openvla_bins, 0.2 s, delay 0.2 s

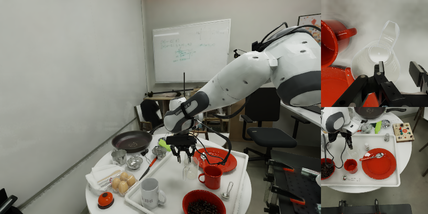R 128 287 828, 14 97 21, -95 7 31, 46. Camera 595, -5 -97 -26

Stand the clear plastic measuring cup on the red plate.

128 127 128 128 128 128 130
